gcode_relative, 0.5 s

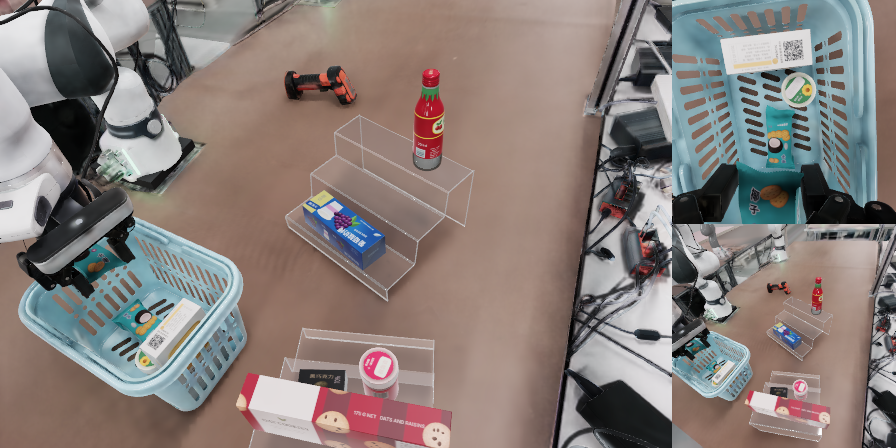R 347 -402 222, -9 1 -100, -22 -98 0, 52. Camera 883 -598 734, -36 57 -74, 90 41 -12

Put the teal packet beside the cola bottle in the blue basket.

G91 G1 X0.9 Y0.3 Z-29.1 A0.0 B0.0 C0.0 S12.2
